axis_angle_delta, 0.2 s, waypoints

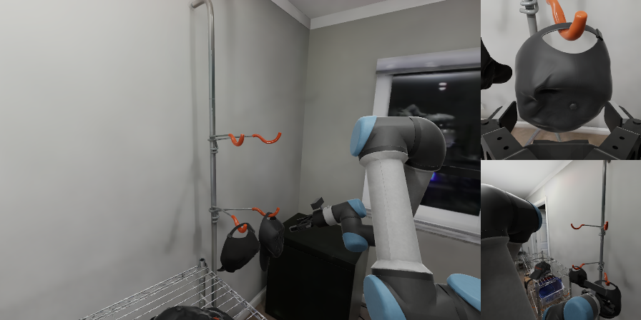R 585 -249 88, 85 18 -50, 21 -98 0, 85. Camera 59 636 576, 70 -69 -18, -70 -71 1

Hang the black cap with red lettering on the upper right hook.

position: 0.0 -0.1 0.1; rotation: -0.59 0.05 -0.80 0.1; gripper: 8.5
